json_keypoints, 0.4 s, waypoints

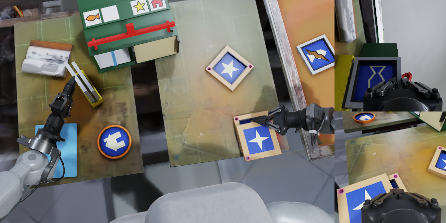R 302 -316 33, 25 66 -70, 94 -35 1, 2. L 504 221 150, 87 -49 0, -1 0 100, 13. Camera 112 5 1153, 24 -4 -97, -18 -98 0
{"right": {"points": [271.8, -396.0, 117.6, 291.7, -312.6, 33.0, 312.4, -320.2, 33.2]}, "left": {"points": [399.7, 280.1, 150.1, 504.2, 221.2, 166.9, 504.4, 221.3, 134.0]}}

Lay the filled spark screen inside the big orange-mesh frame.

{"right": {"points": [269.5, -396.4, 115.4, 288.8, -312.6, 31.0, 309.6, -320.2, 31.1]}, "left": {"points": [396.9, 279.5, 149.0, 501.4, 220.6, 159.1, 501.5, 220.7, 139.1]}}
